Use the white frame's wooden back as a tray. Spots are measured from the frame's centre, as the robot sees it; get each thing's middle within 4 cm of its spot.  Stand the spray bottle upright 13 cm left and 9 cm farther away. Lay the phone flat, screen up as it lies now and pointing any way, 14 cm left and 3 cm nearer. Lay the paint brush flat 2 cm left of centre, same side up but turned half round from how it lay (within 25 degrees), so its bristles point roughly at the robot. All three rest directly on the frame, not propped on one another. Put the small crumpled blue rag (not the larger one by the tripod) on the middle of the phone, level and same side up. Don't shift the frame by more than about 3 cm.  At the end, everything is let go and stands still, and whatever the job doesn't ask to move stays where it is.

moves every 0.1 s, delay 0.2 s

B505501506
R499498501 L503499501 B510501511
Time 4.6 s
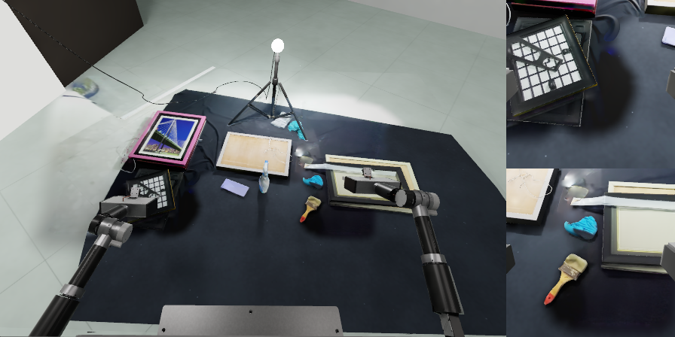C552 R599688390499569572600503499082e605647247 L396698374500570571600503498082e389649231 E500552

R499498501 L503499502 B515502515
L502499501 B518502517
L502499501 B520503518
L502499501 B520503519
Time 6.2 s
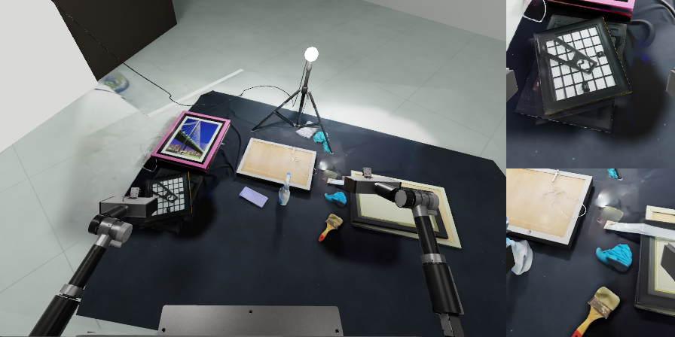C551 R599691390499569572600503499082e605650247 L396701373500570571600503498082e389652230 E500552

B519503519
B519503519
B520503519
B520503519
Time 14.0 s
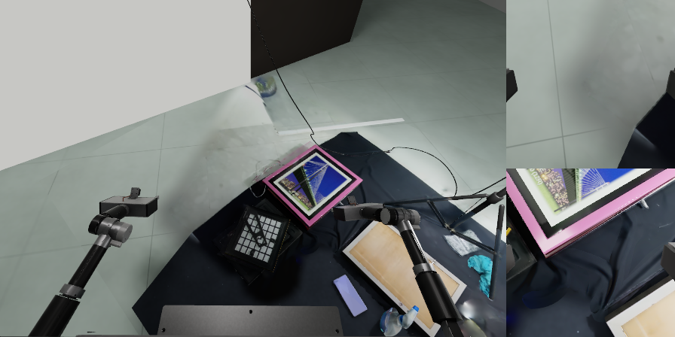C552 R593729366494587549599498516082e609649242 L396700373500570571600503497082e389651230 E500552

R516560425484492495500e510500489
R525573399478489494500e513499488
R530563398478491494500e511499489
R522534437488495496500e507499492
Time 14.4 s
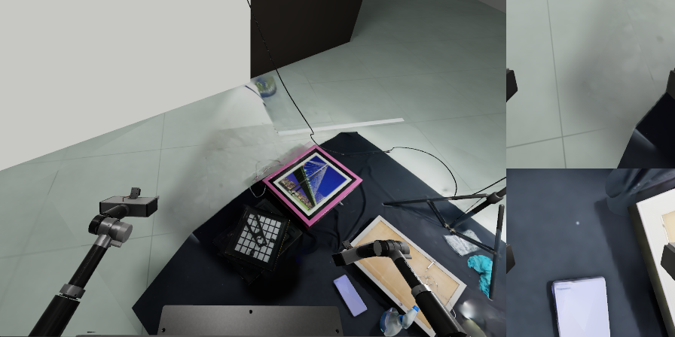C552 R598766327496599517594498534082e614649237 L396700373500570571600503498082e389651230 E500552

R509512477496498498500e503500496
R502502496
hold
hold
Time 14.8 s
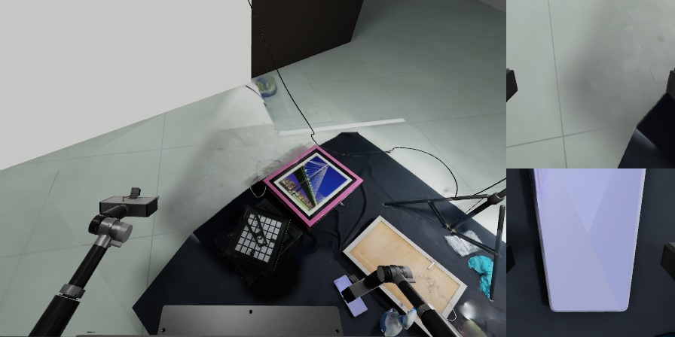C552 R606780303501600499592499540082e617649233 L396700373500570571600503497082e389651230 E500552

hold
R500502499
R500504500
R500504500
R500504500
R500504500
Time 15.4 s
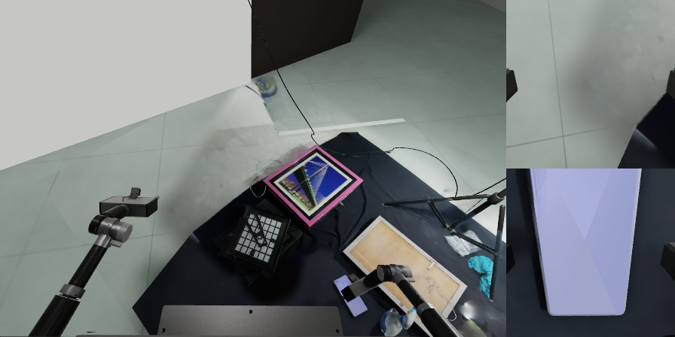C552 R606780304501600500592499540082e617649234 L396700373500570571600503497082e389651230 E500552

R500504500
R499503500
R500503500
R500504500
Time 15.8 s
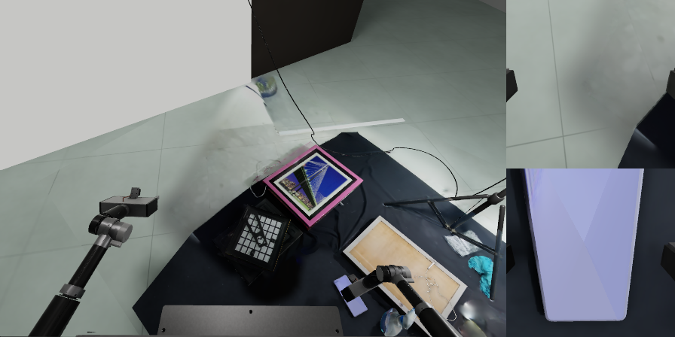C552 R606782304501600500592499540082e616649235 L396700373500570571600503497082e389651230 E500552

R500504500
R500504500
R500504500
hold
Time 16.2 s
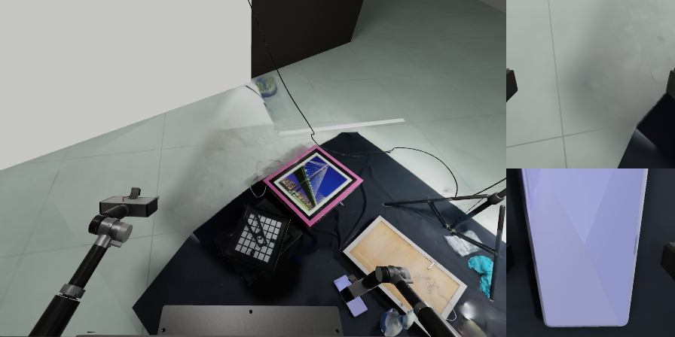C552 R606783304501600500592499540082e615649236 L396700373500570571600503497082e389651230 E500552

hold
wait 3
R499505499
R499510497500499500500
R499510498
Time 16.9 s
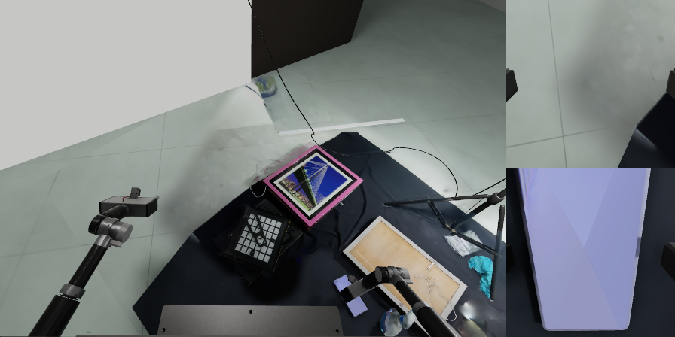C552 R606784304501600500592499540082e615649237 L396700373500570571600503497082e389651230 E500552

R499509500
R499506500
R499503500
R500501500499500501475
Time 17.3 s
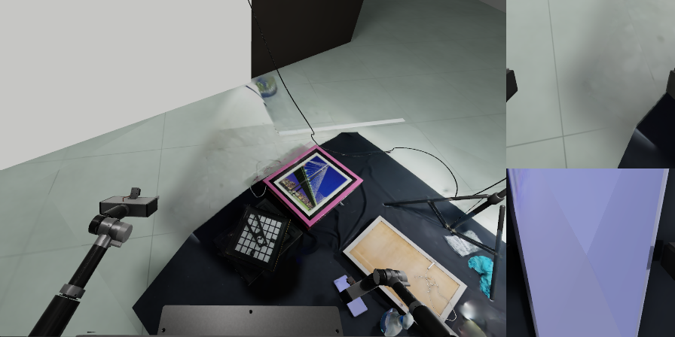C552 R605788303501600500591499541082e613649240 L396700373500570571600503497082e389651230 E500552

R500500501500500501475
R501500501500500500487
R500501499500500499487
R500500500500500500487
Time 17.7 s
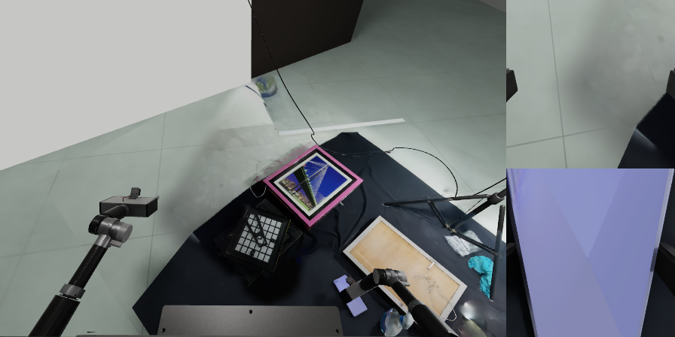C552 R605789303501600500591500541071e612649240 L396700373500570571600503497082e389651230 E500552

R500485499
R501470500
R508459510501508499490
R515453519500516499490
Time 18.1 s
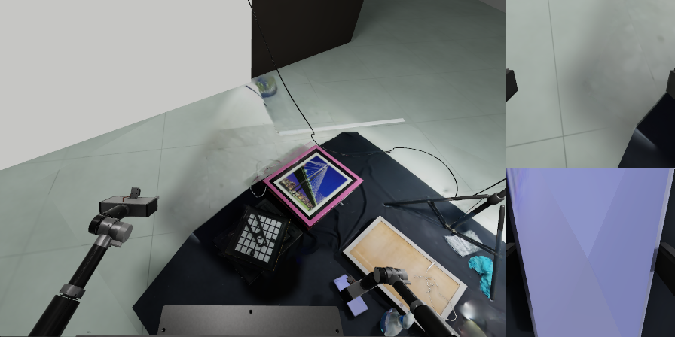C552 R605784303500600499591500541071e614649238 L396700373500570571600503497082e389651230 E500552

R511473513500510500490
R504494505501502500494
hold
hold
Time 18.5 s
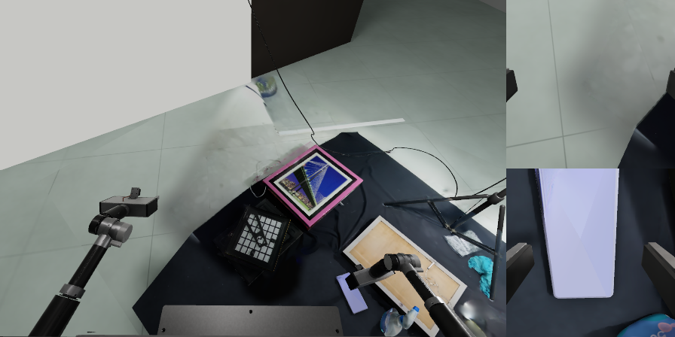C552 R609770309501600500596499527059e620648233 L396700373500570571600503497082e389651230 E500552

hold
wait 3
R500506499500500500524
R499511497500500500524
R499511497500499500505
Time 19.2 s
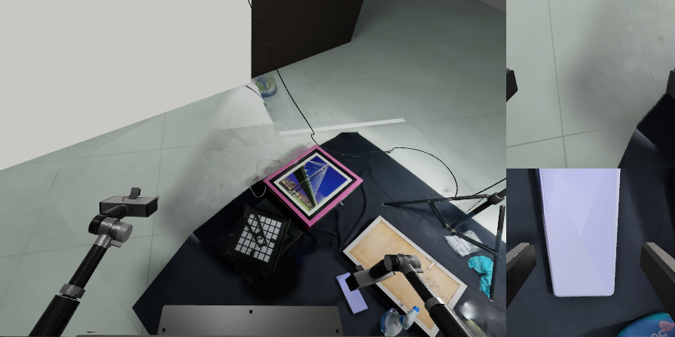C552 R609771309501600500596499527067e620648233 L396700373500570571600503497082e389651230 E500552

R499510498
R499509499
R499509498
R499508498
